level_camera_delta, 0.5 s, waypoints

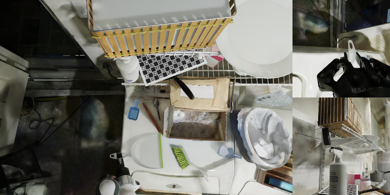R -153 1111 -142, -26 74 62, -1 -65 76, 32. Camera 1202, 0 99 16, 100 0 0

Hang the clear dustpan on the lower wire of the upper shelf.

R495487502501500499468
